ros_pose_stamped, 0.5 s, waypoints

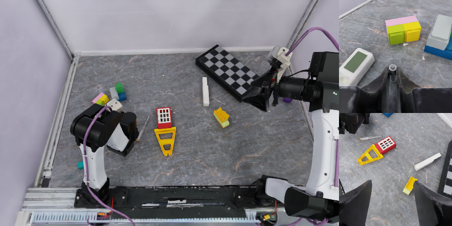R 244 -207 369, 47 81 -35, 86 -50 -2, 62. L 354 313 41, 73 68 -13, 68 -74 -4, 9. Camera -164 13 955, 49 3 -87, 0 -100 -3
right_pose: {position: {x: 0.2439, y: -0.2074, z: 0.3690}, orientation: {x: -0.715, y: -0.405, z: -0.490, w: 0.290}}
right_gripper: {position: 0.0619}
left_pose: {position: {x: 0.3537, y: 0.3129, z: 0.0410}, orientation: {x: -0.704, y: -0.259, z: -0.610, w: 0.255}}
left_gripper: {position: 0.0088}

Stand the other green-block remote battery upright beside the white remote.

right_pose: {position: {x: 0.2436, y: -0.2074, z: 0.3692}, orientation: {x: -0.714, y: -0.406, z: -0.491, w: 0.290}}
left_pose: {position: {x: 0.3496, y: 0.3174, z: 0.0470}, orientation: {x: -0.690, y: -0.279, z: -0.617, w: 0.254}}
left_gripper: {position: 0.0000}
